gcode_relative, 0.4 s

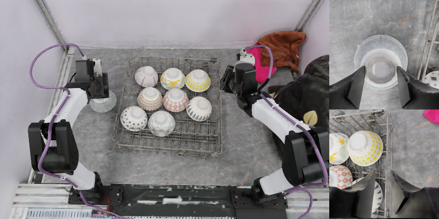R 435 -199 160, 85 9 -51, -3 -97 -23, 28. L 401 327 117, 63 4 -78, 6 -100 -1, 52. Camera -143 26 978, 48 2 -88, 2 -100 -2

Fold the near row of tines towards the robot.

T1 G91 G1 X0.4 Y0.1 Z-4.8 A1.5 B1.3 C-0.8 S28.0
T2 G91 G1 X0.0 Y0.0 Z0.0 A0.0 B0.0 C0.0 S11.5
